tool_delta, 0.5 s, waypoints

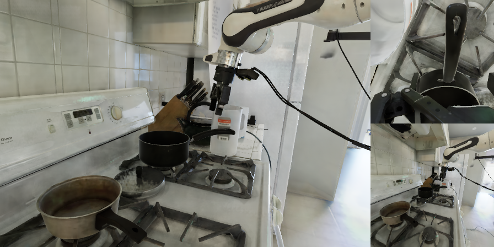R 117 138 784, -16 99 -2, 13 0 -99, 87. Camera 339, 2 23 97, 100 -7 0

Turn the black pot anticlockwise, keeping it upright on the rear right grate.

done
